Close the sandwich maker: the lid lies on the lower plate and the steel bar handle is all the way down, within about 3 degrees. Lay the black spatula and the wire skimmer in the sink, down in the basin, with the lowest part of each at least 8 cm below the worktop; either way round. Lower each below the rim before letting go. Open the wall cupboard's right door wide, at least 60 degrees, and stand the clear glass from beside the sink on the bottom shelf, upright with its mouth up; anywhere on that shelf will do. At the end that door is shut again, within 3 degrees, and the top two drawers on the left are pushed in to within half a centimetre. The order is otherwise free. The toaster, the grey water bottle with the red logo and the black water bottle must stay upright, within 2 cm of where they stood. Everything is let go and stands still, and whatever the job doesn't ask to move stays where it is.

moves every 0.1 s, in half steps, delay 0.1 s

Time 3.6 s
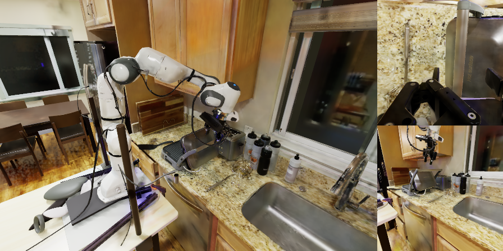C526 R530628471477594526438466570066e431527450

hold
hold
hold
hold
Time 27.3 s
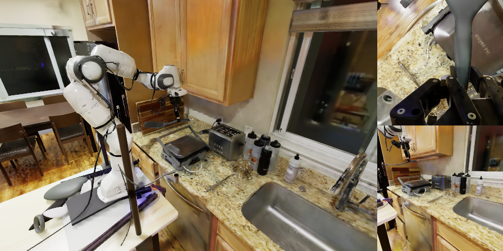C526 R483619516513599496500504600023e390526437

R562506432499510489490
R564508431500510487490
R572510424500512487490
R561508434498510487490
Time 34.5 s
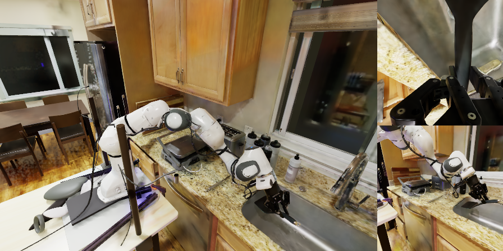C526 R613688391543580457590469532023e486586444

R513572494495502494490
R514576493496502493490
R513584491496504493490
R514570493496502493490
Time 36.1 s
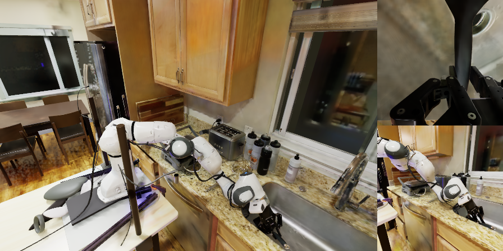C526 R613726391544578455590465527023e487622441

R506516490
R504516489
R502516490
R500510491
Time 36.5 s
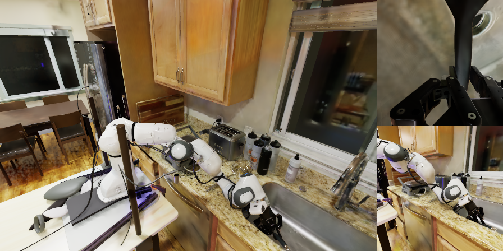C526 R614728391544578455590465527023e486625439

R500506491
R500502491
R500500491
R501500493
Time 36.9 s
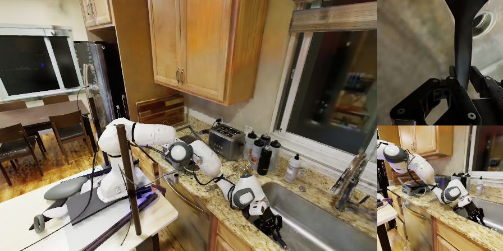C526 R614729390544577454590465527023e485627439

R502498495
hold
hold
hold
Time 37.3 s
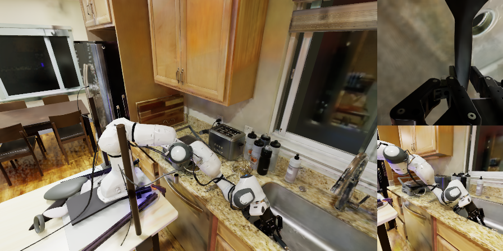C526 R614729390544577453590466527023e485628438

hold
hold
hold
R498500501500498500528
R498500501500498500528
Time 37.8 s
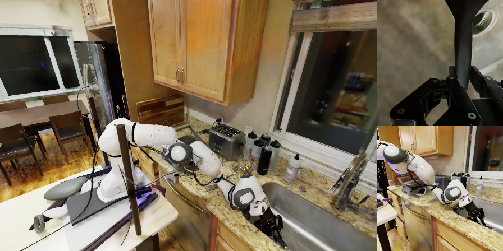C526 R614729390544577453590465527023e485628438

R498500501500500500528
R498500501500500500520
R498500501500500500512
hold
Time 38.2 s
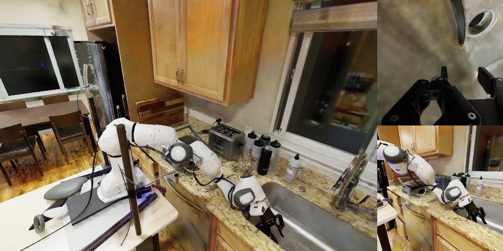C526 R614729390544577453590466527048e485628438

hold
hold
hold
hold
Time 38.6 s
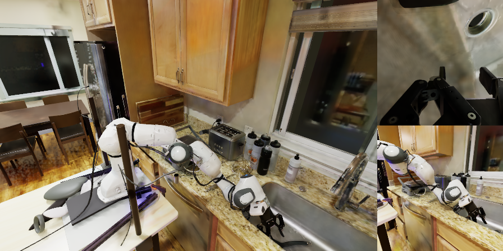C526 R614729390544577453590466527050e485628438

hold
hold
hold
R499450503
R496402506
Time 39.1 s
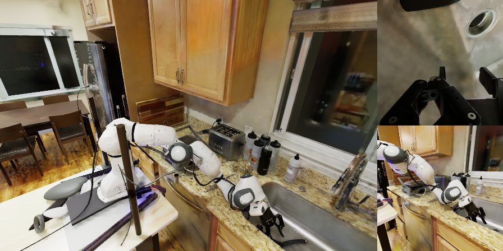C526 R614729390544577453590465528050e485626439

R487358509501492506500
R474334515503484514500
R454330525503474525500
R441336538507464532500
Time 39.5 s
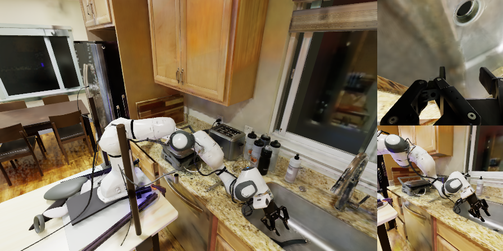C526 R616710388547576454588466533050e488610443

R429348555509456536500
R422354563510452538500
R414374569506450535500
R409390574502448530500
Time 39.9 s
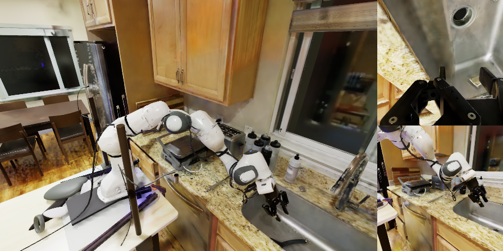C526 R611688393544583465584476549050e485583442

R406416577496448524495
R404436576495448521495
R422456559495458513500
R425462557495460509500
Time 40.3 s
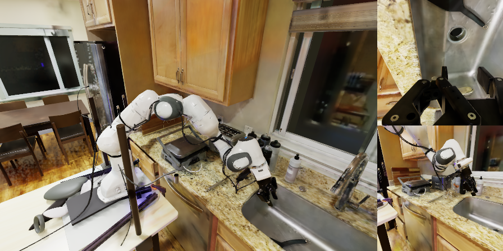C526 R601677404542587474571486569045e477565440

R429466555495458507500
R438468551495462504500
R435466554495462504500
R434462557495460503500
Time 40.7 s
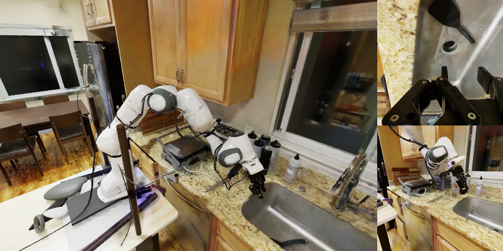C526 R592675413543588481558490581045e471555440

R442462551495462503500
R439460552495460503500
R438460555493458504500
R445462547493464504500
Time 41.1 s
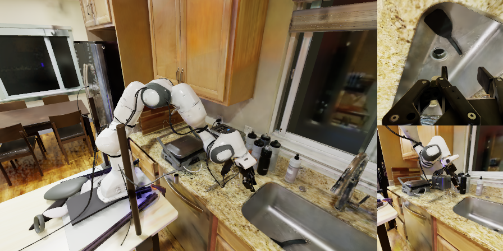C526 R583672422544589487542493591045e465549439

R442460549493462504500
R442458553492460502500
R449460545494462501500
R445460547494462501500
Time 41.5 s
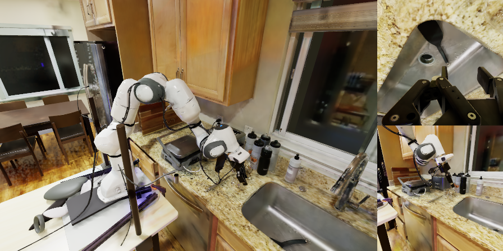C526 R574670432543590494524496597045e459543438

R443458548492460502500
R451460540494464501500
R449462545492460502500
R446464549492458502500
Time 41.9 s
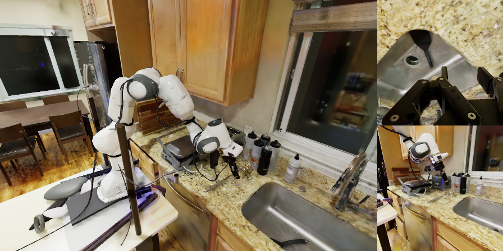C526 R565667440542591500505498600045e453538436

R459468538494466501500
R459478543494464501496
R459488544492458502500
R465510551492458502495
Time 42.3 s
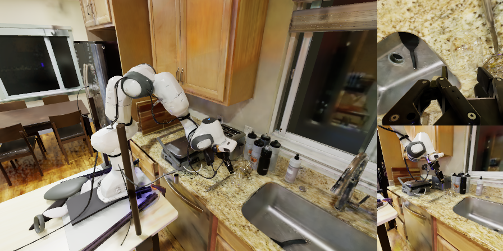C526 R557666449539592506485500599042e448535435

R472528552492462502500
R481540552494466501500
R498554550495468498500
R510568544496470497500
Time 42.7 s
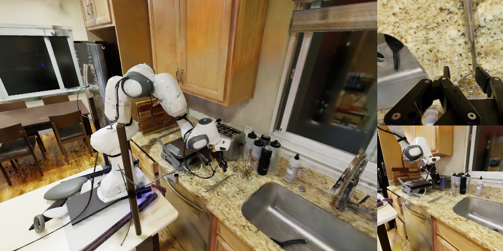C526 R549672458534593510466503594039e448536436

R521576534496474497500
R529564523498478496500
R538556519498482496500
R543546515498484496500
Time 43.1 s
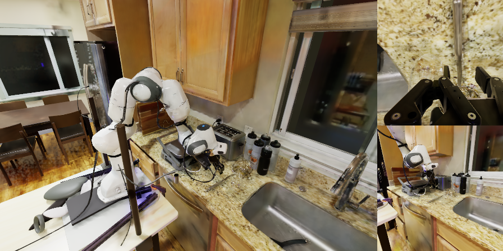C526 R546683464531594513454503589039e455540437

R545540514497486495500
R544534512497488495500
R543528510499490494500
R541522507499490494500
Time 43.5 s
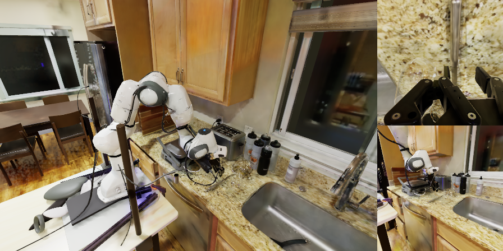C526 R546690467530594514449503586039e461545438

R539516503499492494500
R538514501499492494500
R538514501499494494500
R538514504497494495500
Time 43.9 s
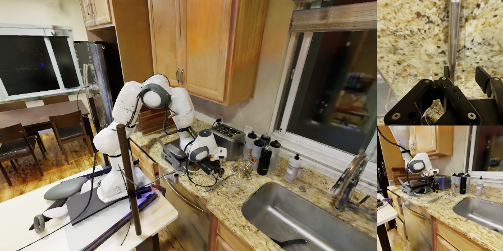C526 R546693469529595515446503584039e464547438

R538510501497494495500
R538504501499496494500
R539498498499496494500
R538496495499498494500
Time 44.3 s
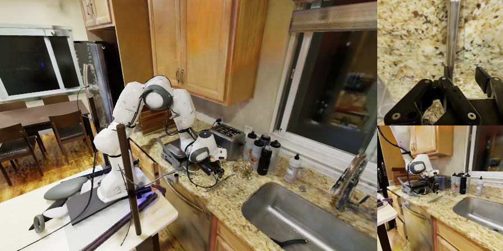C526 R546696470529595515445504583039e465549439

R537496493
R535496494
R531496496
R522500500
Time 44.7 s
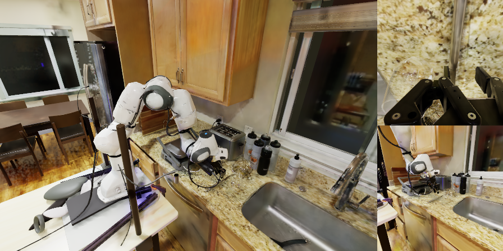C526 R549695469530594515444505582039e466549439

R512500501
hold
hold
R496498500
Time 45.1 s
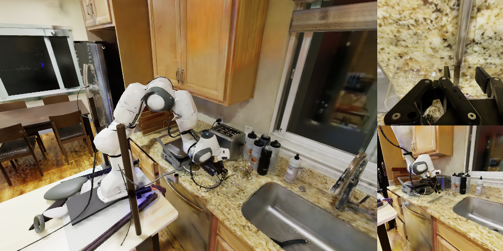C526 R551695469531594515444506582039e467550439

R496498500
R496498500
R496498500
R496498500
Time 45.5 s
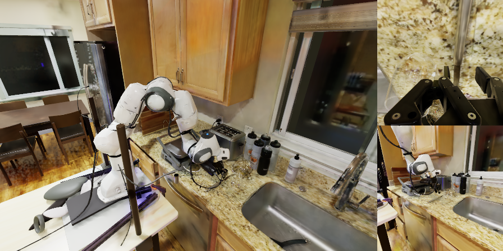C526 R551695469531594515444505583039e467550439

R496498500
R496498500
R496498500
R496498500
R496498500
R497496499
R497496499
R499496498
R499496498
R499496498
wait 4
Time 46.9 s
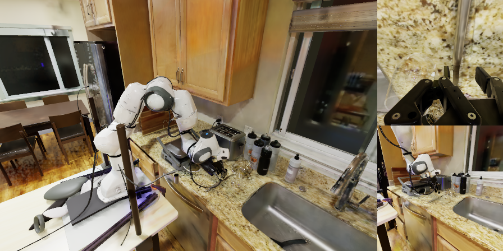C526 R551695469531594515444506583039e467550439

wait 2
R504530500
R507560501501498502500
R510572502
R516578510
R523578511
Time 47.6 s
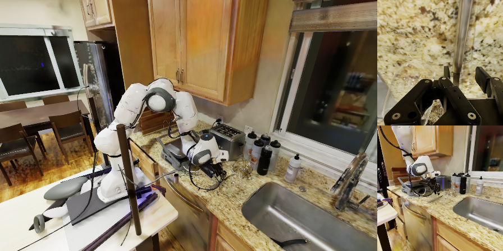C526 R549699468530594514444505583039e469552439

R528566511
R528554511
R525540510
R523530506
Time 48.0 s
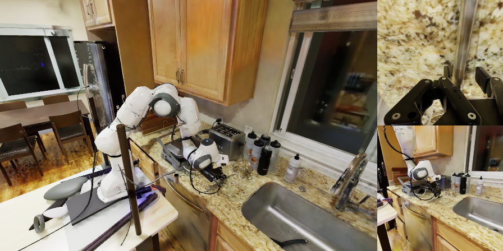C526 R550707469529594515444504583039e473558440

R521524505
R518520505
R516518505501498497461
R514518506501498497461
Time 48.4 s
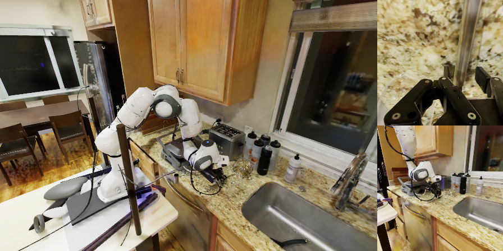C526 R551708469530594515444505583038e474559441

R514518506501498497463
R512516505499498498472
R508514503499498498480
R503512501500500500482
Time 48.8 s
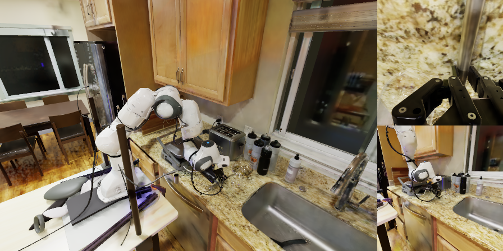C526 R553708470531594515443505582018e475560441

R498512501501500502482
R497512499501500502482
R495512498
R495512498
R495512498
R495512498
R487488497
R479462495
R472428494
R466396490
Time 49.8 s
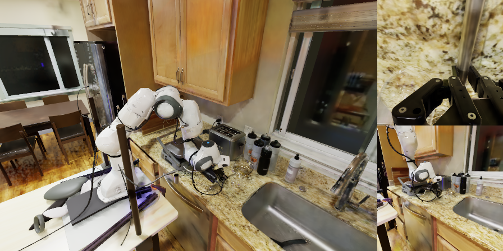C526 R553708470532594516443505582018e474560441

R463362487
R456342484
R451336482493498504490
R446336477493498504490
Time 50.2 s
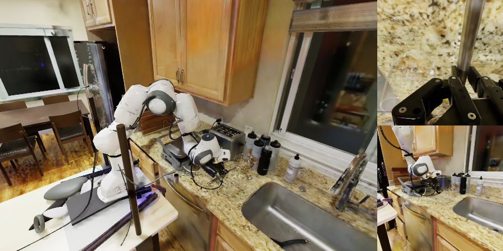C526 R553694471532593518444503583018e467551436

R449380478491498504490
R452424479491498504490
R457464481491498504490
R465482488494498505490
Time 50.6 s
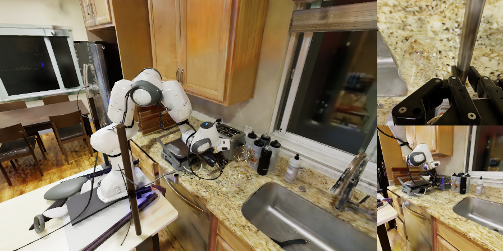C526 R550678469533593518444504583018e455541432

R472486489495498504490
R479484488495500503490
R483484488
R487486491
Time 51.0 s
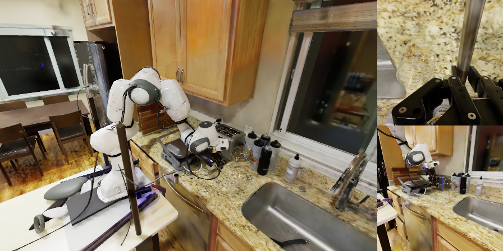C526 R548678469531594517443504582018e454540432

R491488495
R497494499
hold
R503502501
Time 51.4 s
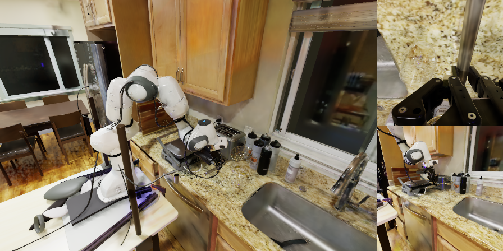C526 R546676468531594515443506582018e451538434

R504504503
R504504503
R505504502
R505504502
R505504502
R505504502
R505504502
R505504502
R505502502
R505500502
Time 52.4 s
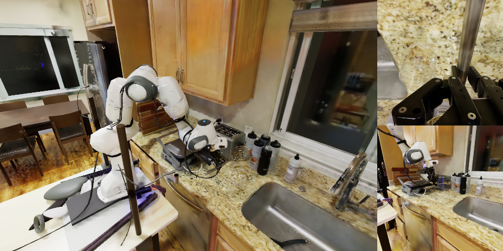C526 R546676468531594515443505582018e451538434

R504500500
hold
hold
hold
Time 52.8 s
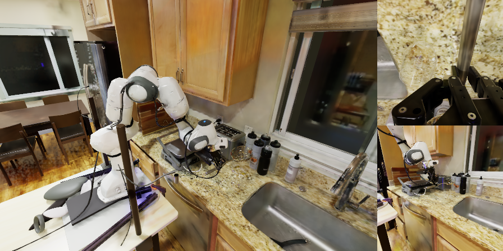C526 R546676468531594515444505582018e451538433

hold
R486486507506514504490
R471472514512528507490
R460462518517540512490
R447454515518544514490
R466458499516546514490
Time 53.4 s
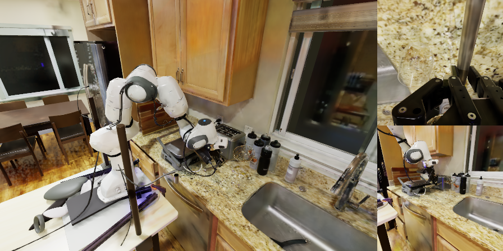C526 R546674471530593519455496589018e450537432

R488464484514548515490
R511476472515548517490
R529484472515548517490
R548490472518548518490
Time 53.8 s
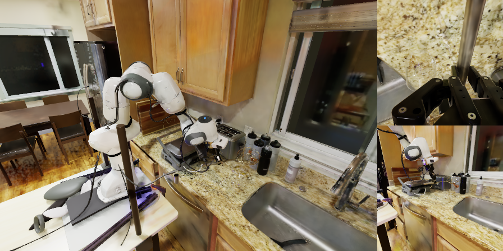C526 R545669469529593521479485597018e446535432

R563496474520548517490
R577506471521546516490
R586514471523544515490
R569516482518534514490
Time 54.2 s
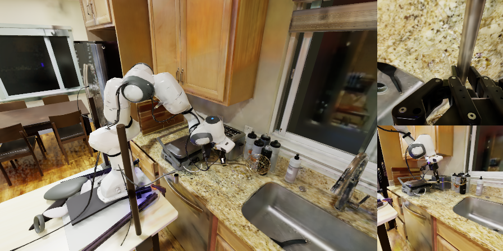C526 R554668464528593522505476597018e449537430

R573516482517532512490
R578516482518532514490
R572512483515528513490
R579514479517530512490
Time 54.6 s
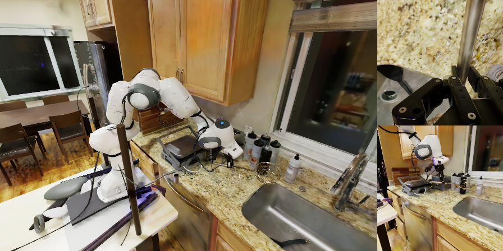C526 R565670459528593525523468592018e455542427

R584516476517532512490
R576516478515530513490
R581516478515532513490
R584516476518534514490
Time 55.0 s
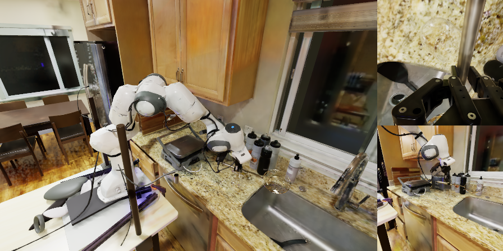C526 R576671454528592527539463584018e462548425

R577514480517530512490
R582514477517530512490
R585516474518532514490
R578516477515530513490
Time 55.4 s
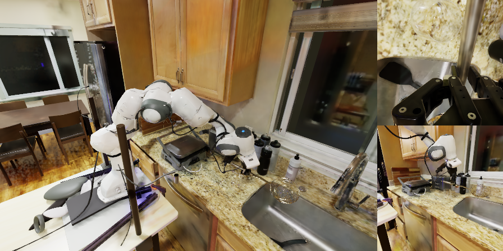C526 R587672450529591529554459574018e468555424

R584516476517532512490
R588518475517534512490
R581516478517530512490
R583522475518532514490
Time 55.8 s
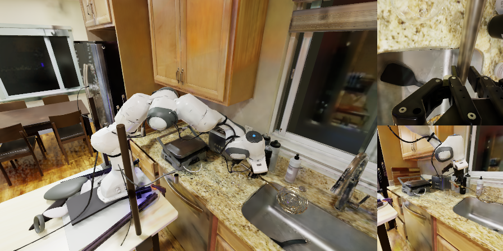C526 R598674445530590531567457560018e473563424

R586526471518536514490
R571524476515530513490
R567534474517532512490
R565542473520538513490
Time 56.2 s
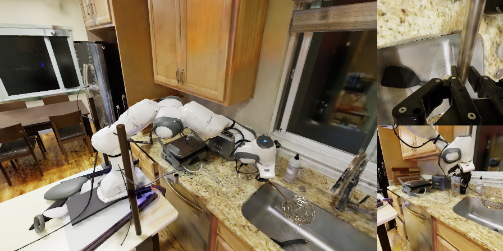C526 R608676440531589533578457544018e479574424

R556560464517534512490
R546576457514528511490
R538582459512520507490
R521588461510514506490
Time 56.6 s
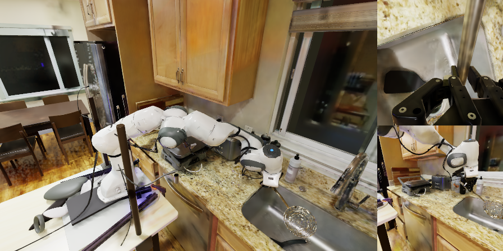C526 R615684434532588534586458528018e483585424

R506592463507510505490
R495592467506508504490
R493570477506506504490
R489570477505506502490
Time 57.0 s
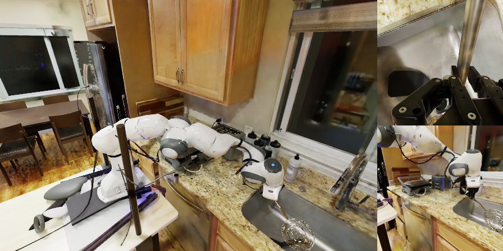C526 R615697429532588535589459521018e485597423

R484570472504506500490
R479580466504506498490
R481568471
R482576473502502499490
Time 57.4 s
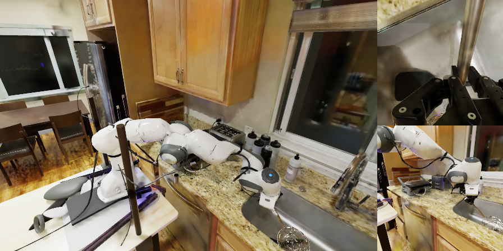C526 R613707425532588535590460516018e485603422

R482578478
R485578478502502499490
R490568480
R497562484
